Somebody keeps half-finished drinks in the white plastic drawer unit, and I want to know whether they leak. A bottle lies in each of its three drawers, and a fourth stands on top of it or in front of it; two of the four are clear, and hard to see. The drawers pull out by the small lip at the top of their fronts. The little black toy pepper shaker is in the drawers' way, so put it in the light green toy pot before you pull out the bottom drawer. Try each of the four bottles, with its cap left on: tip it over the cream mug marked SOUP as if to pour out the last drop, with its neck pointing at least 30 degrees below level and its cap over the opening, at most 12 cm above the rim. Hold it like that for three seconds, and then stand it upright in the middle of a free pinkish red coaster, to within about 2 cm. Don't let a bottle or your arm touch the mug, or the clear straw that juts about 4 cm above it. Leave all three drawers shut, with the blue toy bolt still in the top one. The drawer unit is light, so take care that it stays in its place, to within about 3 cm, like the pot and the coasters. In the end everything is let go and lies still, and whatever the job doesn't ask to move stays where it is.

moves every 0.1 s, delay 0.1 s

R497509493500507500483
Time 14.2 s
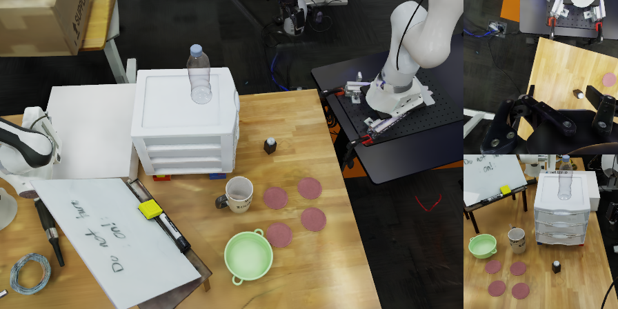C559 R550718504520598500535493407084e655633500

R494518486501515500483
R488537470501523501485
R484554457501527502500
R484566449500530503500
R485571446499532504500
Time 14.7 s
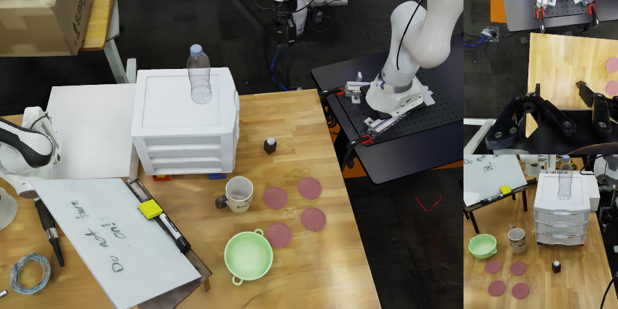C559 R546727496519598497514494401067e651633498

R486571444498535505500
R488568443497537505500
R487565441496539505500
R486562440496540504500
R484561440496541501500
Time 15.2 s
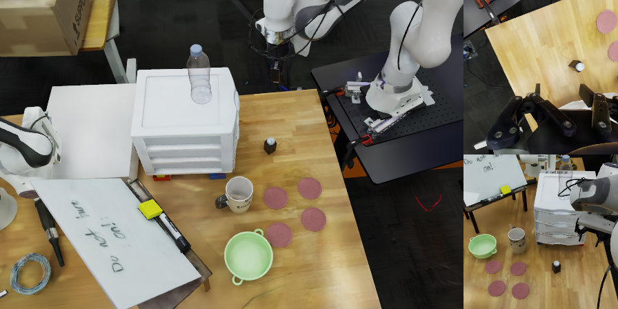C559 R539753474509599488471491405066e640634493

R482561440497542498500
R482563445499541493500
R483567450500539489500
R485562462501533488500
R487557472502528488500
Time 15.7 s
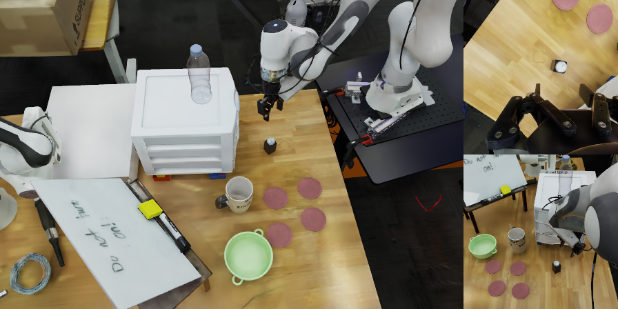C559 R536776453508598482429493430066e624639485

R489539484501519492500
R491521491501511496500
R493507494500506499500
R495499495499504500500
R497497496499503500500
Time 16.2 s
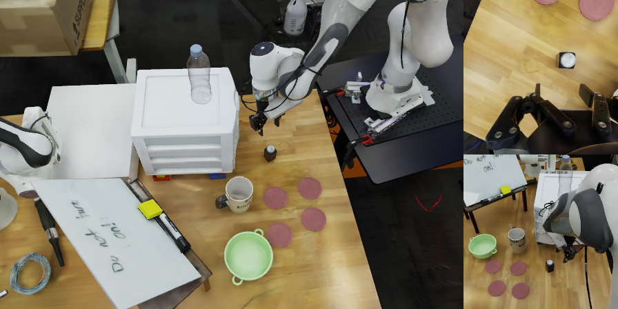C559 R533788448513598482417501444066e611645479

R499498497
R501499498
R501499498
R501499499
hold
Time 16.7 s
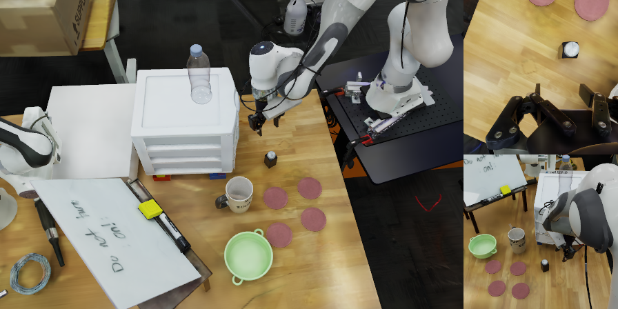C559 R532788448512597481416500446066e611645479

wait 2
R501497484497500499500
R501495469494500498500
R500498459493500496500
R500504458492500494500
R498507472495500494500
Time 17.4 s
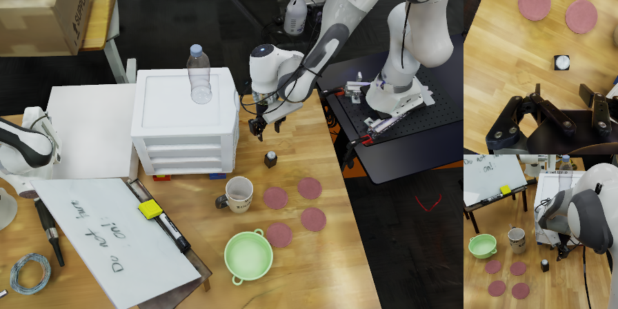C559 R533786439513596476415498447066e611646478

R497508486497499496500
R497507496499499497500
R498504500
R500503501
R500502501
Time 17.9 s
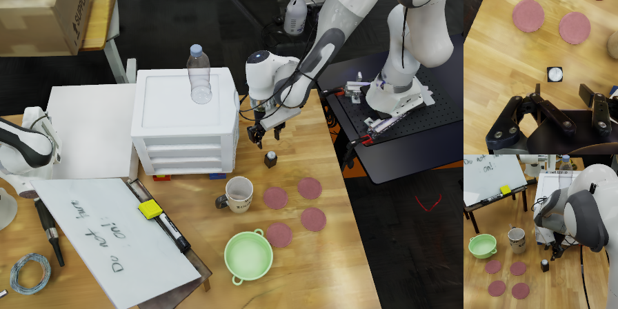C559 R532788433516595473415499448066e608648476

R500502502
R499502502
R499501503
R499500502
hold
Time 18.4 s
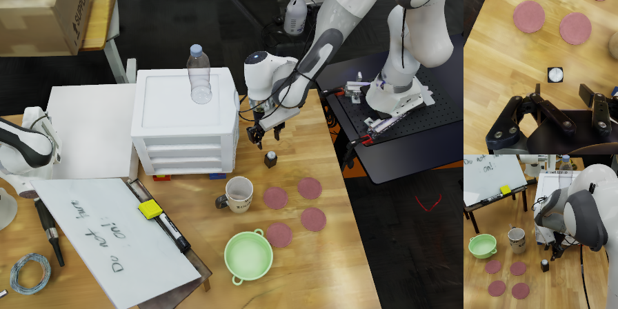C559 R532788433518595472415501448066e607648476

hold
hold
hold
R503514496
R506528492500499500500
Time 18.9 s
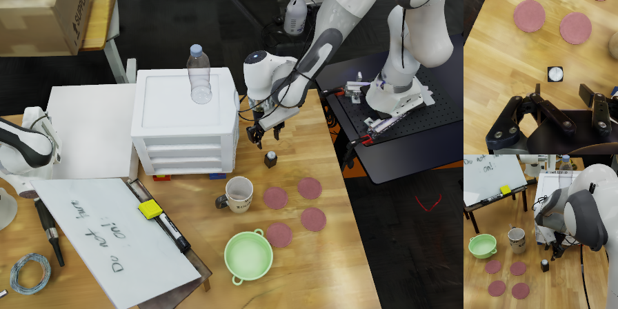C559 R532788434518594472415500447066e607649476

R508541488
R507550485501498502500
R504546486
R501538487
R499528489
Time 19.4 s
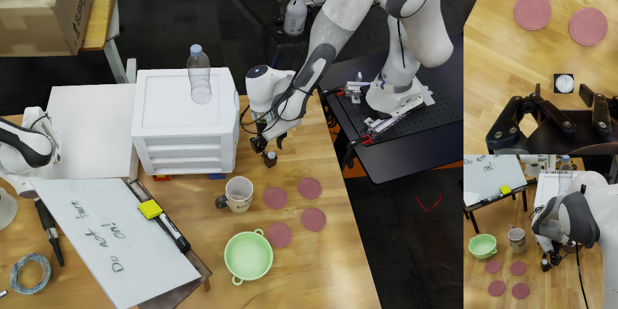C559 R536801431520594473416502445066e601654473

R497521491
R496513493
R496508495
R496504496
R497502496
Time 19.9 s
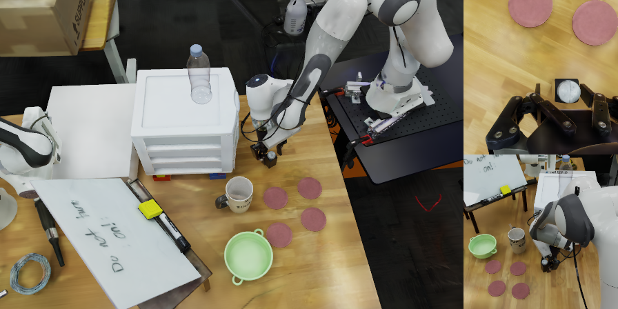C559 R537808429520594473417502445066e597658471

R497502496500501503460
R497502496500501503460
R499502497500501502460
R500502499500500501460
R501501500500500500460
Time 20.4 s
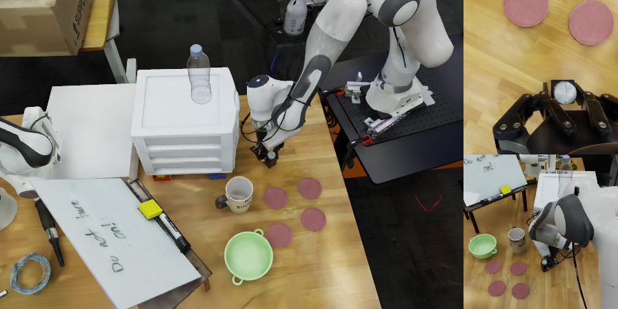C559 R535808428518594472416500445040e597658470

R501500501500500500465
R502500501500500500465
R502500501500500500465
R502500501
R502500501
R502500501
R502500501
R502500501
R502500501
R502500501
hold
R502489501
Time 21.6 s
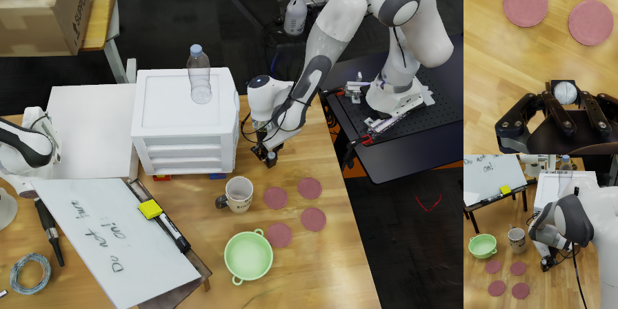C559 R535808428518594472416500446036e598658470

R502477501
R501459501
R500442500
R500448501
R502461502
R504477504502501498490
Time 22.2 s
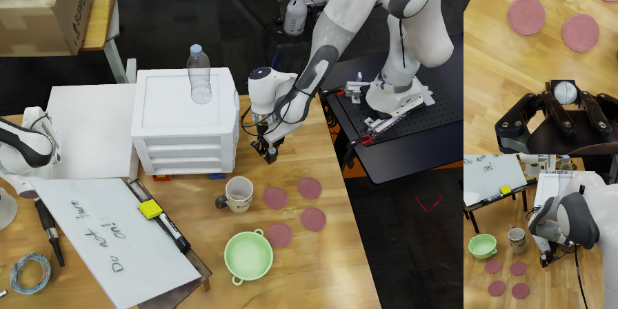C559 R535798427516594471417497445036e602653472

R504488504503501498490
R503492504503501497490
R501492502
R499493500
R497494499
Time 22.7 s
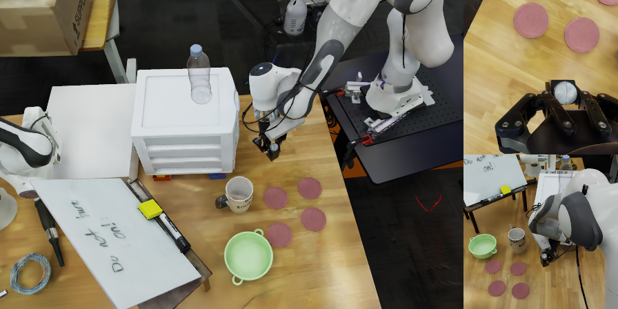C559 R537794428518594473416500445036e605650473

R497497499
R497499499
R497501499
R498502499
R499502499
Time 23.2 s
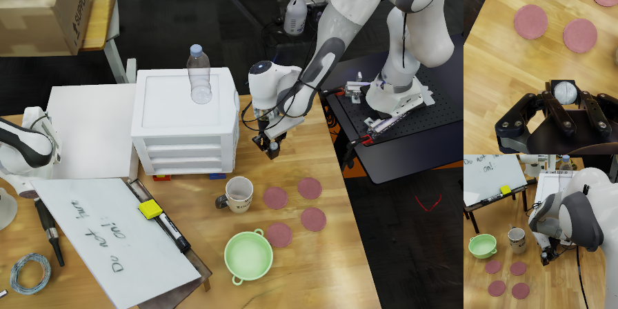C559 R536793428518594473416500446036e606650473

R499503499
R499503499
R499503499
R499503499
R499502499
R499502499
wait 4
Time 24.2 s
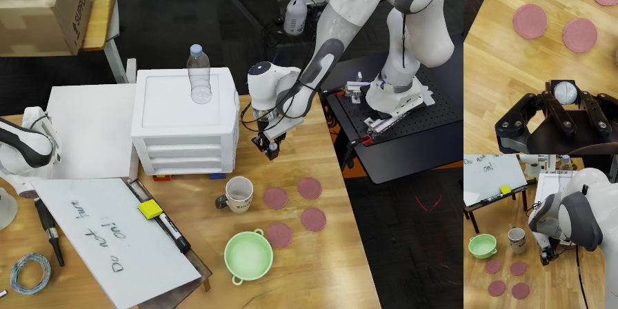C559 R536793428518594473416501446036e606650473

hold
R501484496501505500490
R502468492502511499490
R505450475504517499490
R509436461504520499490
R513433445504521500490
R515437437504520500490
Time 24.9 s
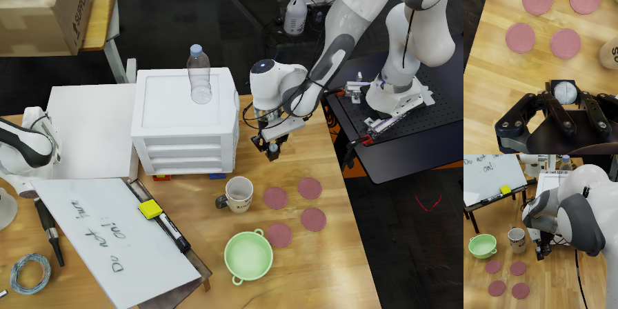C559 R535782419515595473408503460036e611647472

R513449432504519501490
R509460430503518501490
R502474427502517502490
R496483425502517502490
R485498422501517502490
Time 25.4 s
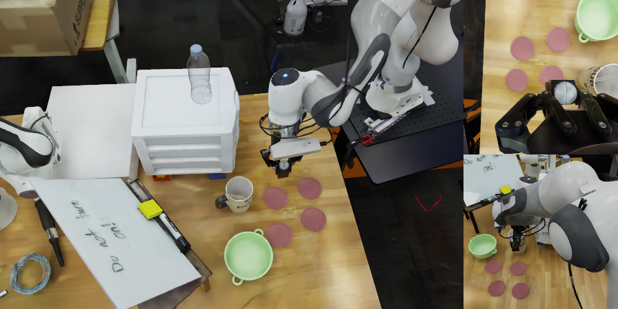C559 R539764391507596475402502482036e619644467

R476510419501516502490
R465523420500516502490
R457532421499516503490
R450540425498515503490
R445545428497515503490
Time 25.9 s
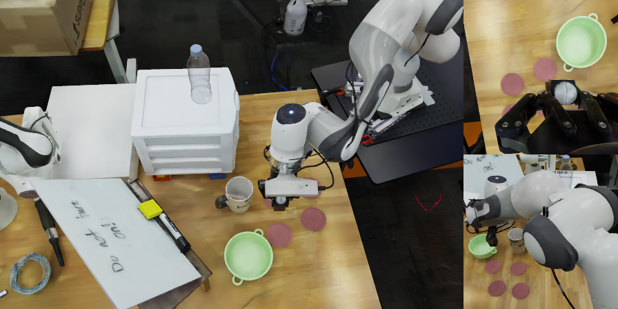C559 R533766363500597475400501501036e613656453

R443551432496516503490
R442555436495516503490
R451558448494515502490
R461559458493515501490
R473556471494511501490
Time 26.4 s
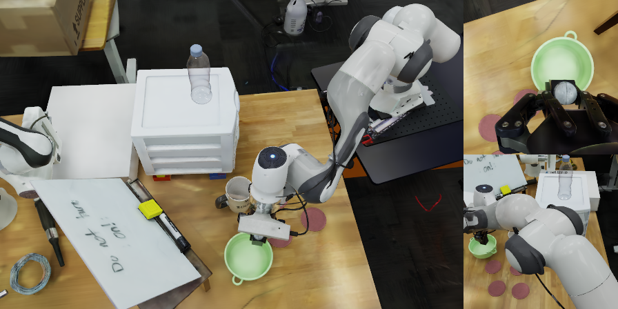C559 R518785343494596473402500520036e602680438

R482551480495507501490
R487542486496504501490
R490534489496503501490
R492525491496502501490
R493520492496502501490
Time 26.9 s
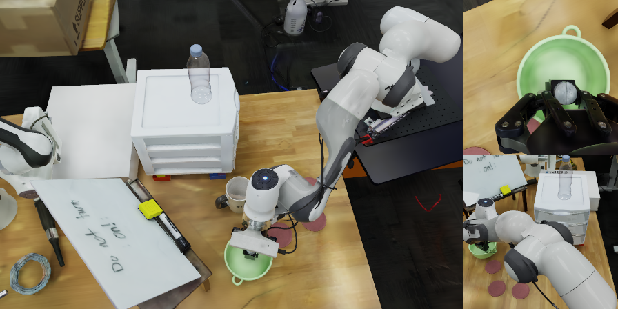C559 R514804339493596472403500526036e598698433

R493512493496502501490
R494505494496502501490
R494501495496502501490
R495501496497502501490
R496501497497502500490
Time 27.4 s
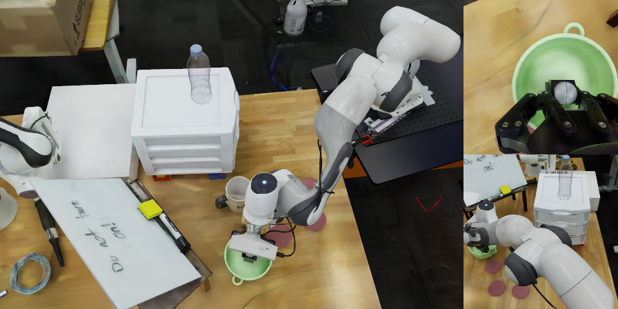C559 R513807338492596471403500526036e598702433

R496501497497502500490
R496501498497501500490
R497501499
hold
hold
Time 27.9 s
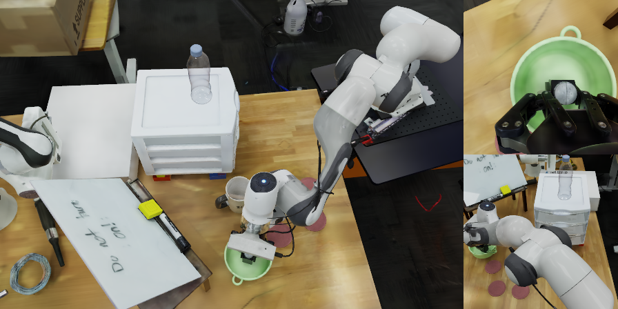C559 R512807337491595469404500528036e598703433

hold
hold
hold
hold
hold
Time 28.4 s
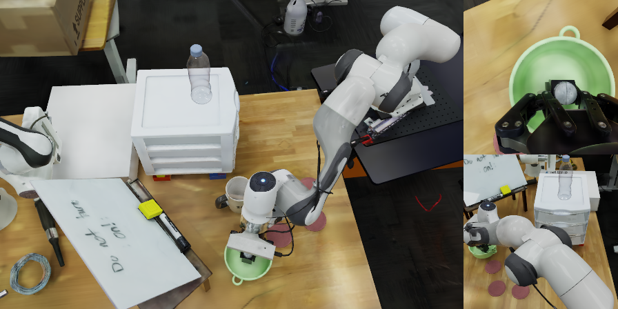C559 R511807337491595469404500527036e597703433

hold
hold
R501500500500500500523
R501500500500500500523
R501500500500500500523
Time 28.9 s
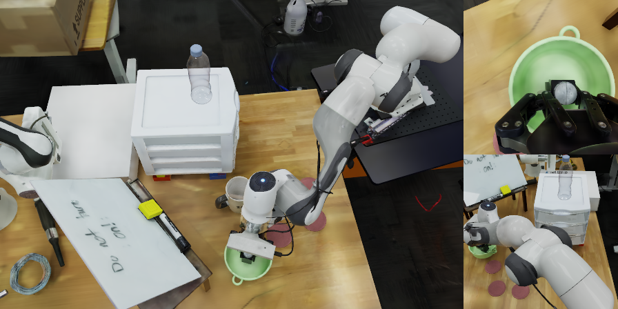C559 R511807337491595469404500527039e597703433

R501500500500500500516
R500499500500500500506
hold
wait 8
R501482500
R501465500
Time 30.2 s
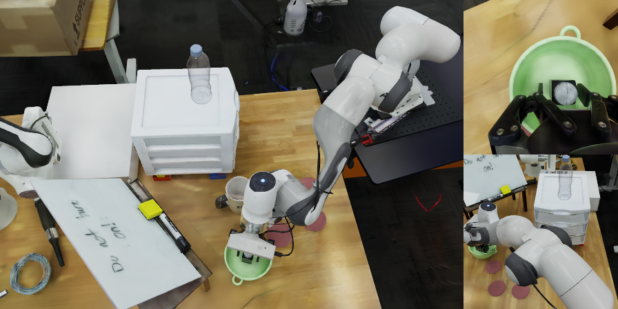C559 R512807337491594468404500527058e597702433

R502439502503497500471
R505421507506493499471
R510419529513482498473
R513424549520473498483
R514439570524468498493
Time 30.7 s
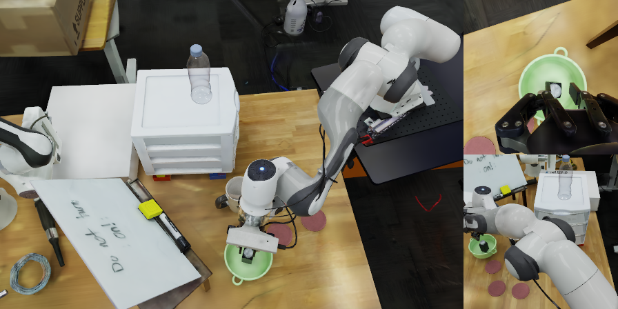C559 R511785337493595471401498516032e599692435

R514451584526466498500
R515463591528466498500
R517469594529466498500
R518474592529466498500
R518477590530467499500
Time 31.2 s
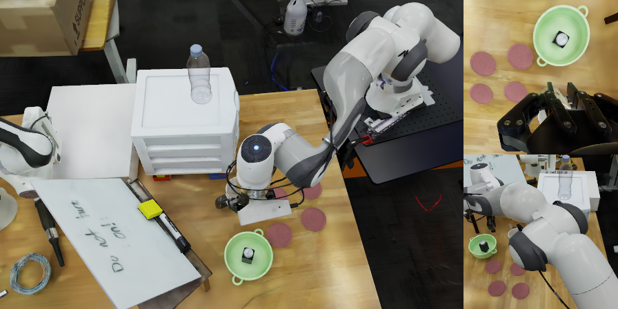C559 R513767363501600500404501472028e601677441

R518482587530467499500
R518485584531467499500
R518490580531468498500
R517493578531468498500
R515497574531468498500
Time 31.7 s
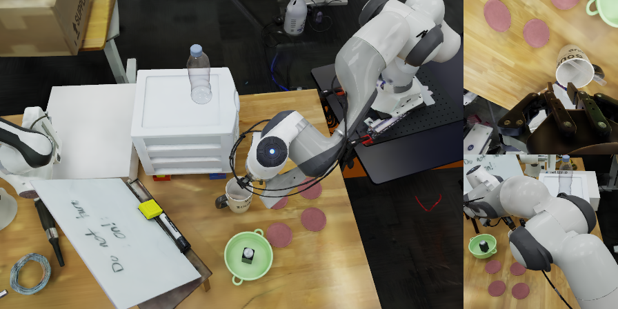C559 R516762391494593535425519436028e607667444

R515499571531468498500
R514502566531468498500
R512504561530468498500
R509507555529468498500
R506509551529468498500
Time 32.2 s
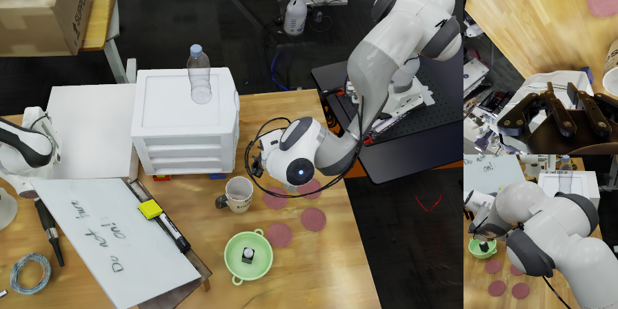C559 R520765413476574563456550425028e614661444

R504510547529467497500
R502511544528467496500
R500511539528467496500
R498511536527467495500
R495509531526467495500
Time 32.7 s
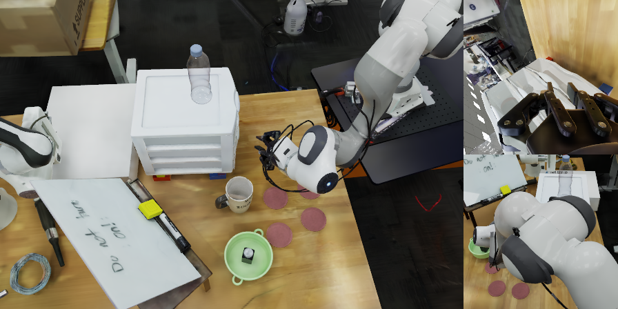C559 R521773428451550571490578438028e618660443

R493508528525468495500
R491505523523470495500
R489504520522472495500
R486501515520473495500
R484500513520473495500
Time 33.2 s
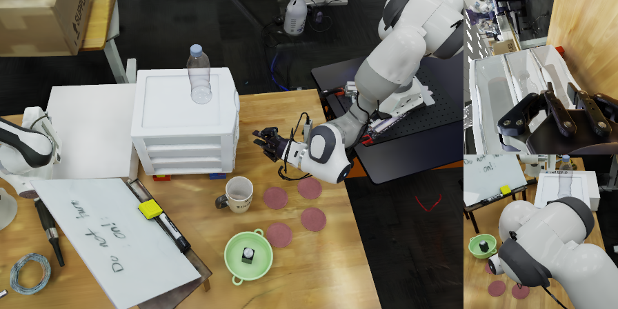C559 R519779437428534560516593467028e620660442

R475501515514481497500
R468502518508488499500
R473500512504494500500
R479498507501497501500
R486496500
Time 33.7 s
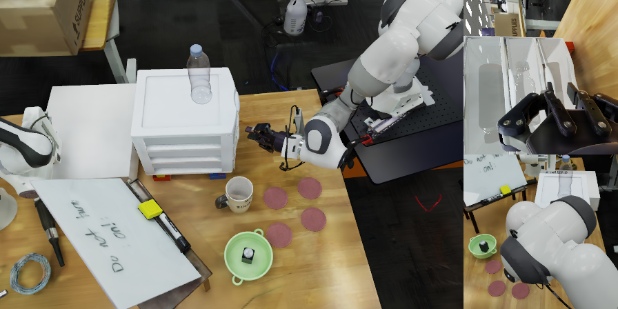C559 R513782443419530550526596485028e618660442

R488495496
R489495496
R489495496
R490496498
R493497499
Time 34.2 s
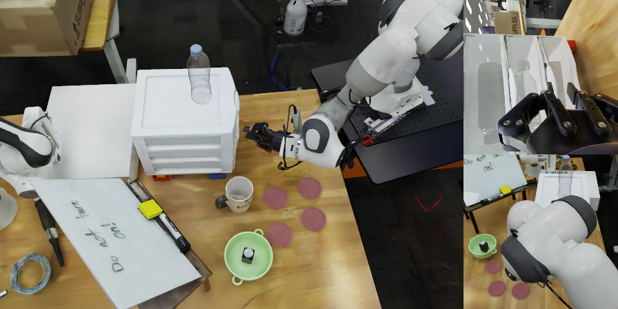C559 R511781443418529549525596486028e618660443

R497499500
hold
hold
hold
hold
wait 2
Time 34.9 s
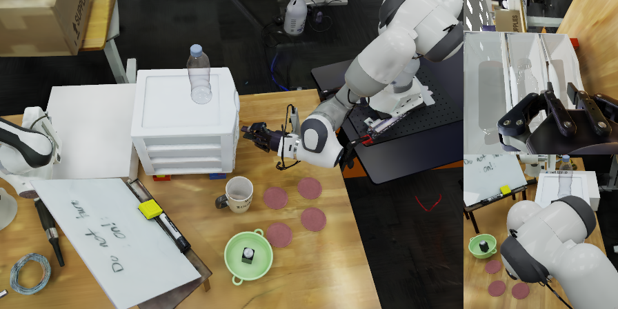C559 R509781443417529549525596486028e617661442

hold
hold
R497501503
R493503505
R489504506
R487505506
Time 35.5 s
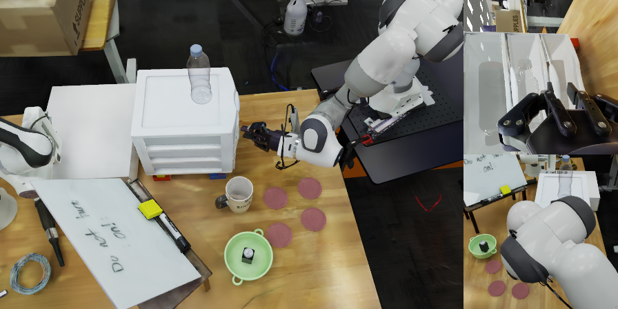C559 R508781444417528549524596486028e617661442

R486506506
R487506505
R490505504
R493504502
R495503500
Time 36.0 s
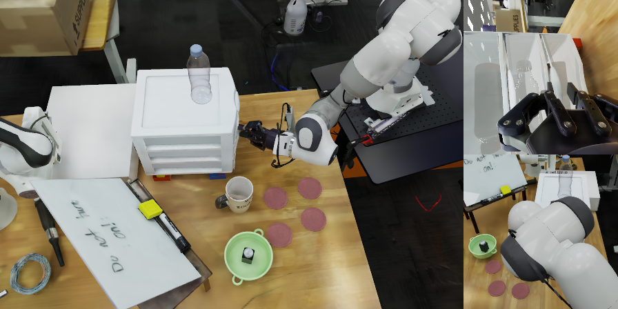C559 R505782446417528549524596486028e616663441

R496502500
R497502500
R497502501
R498502500500500499472
R500501499500500499472
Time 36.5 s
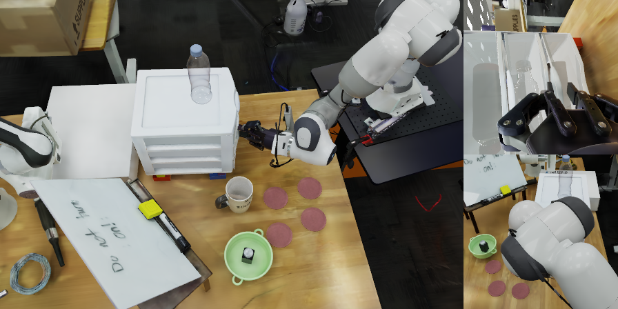C559 R504782446417528549524596485027e615663441

R501501499501500499475
R502503499501500499485
R502503499501500499487
R502503499501500499487
R502503499501500499487
R502503499
R502503499
R502503499
R502503499
R502503499
R502503499
R502503499
R502503499
R502503499
R502503499
R502503499
R502503499
R502503499
R502503499
R502503499
R502503499
R502503499
R515503499
R528503500
R548503501
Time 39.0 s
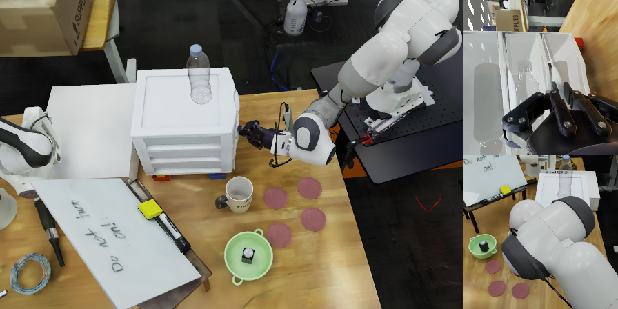C559 R504782446417527549523596486014e615663442

R567504502
R580504503
R587504503498500498490
R588504504498500497490
R588504504497500497490
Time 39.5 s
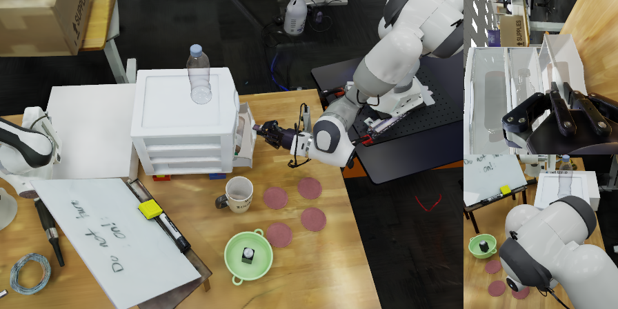C559 R522782447417525550522597488014e621658443

R586504503497500497490
R585503503497500497490
R579503503497499498490
R573503503497499498490
R561502503497499498490
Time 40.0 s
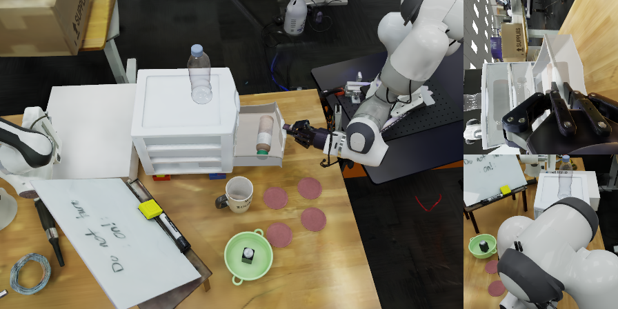C559 R549783448417526550523597488014e631653444

R551501503497500498490
R534499502
R521497501
R512496501
R509496501
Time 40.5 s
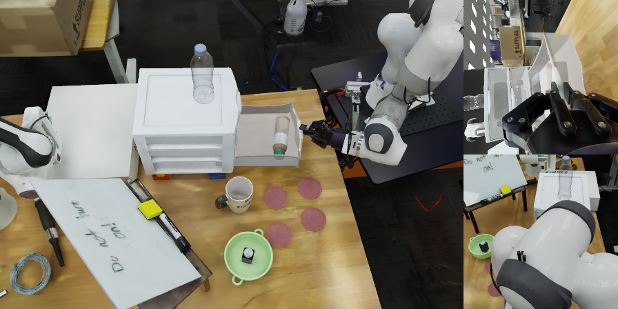C559 R562784448417527549524596487014e635651445

R509496501
R509496501
R508496501
R506497500
R503498500
hold
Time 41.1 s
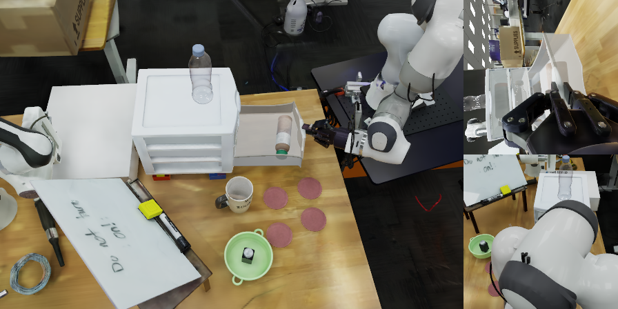C559 R564783448417528549524596486014e637650446

R498500501
R498501502
R498501502
R498502502
R498502502
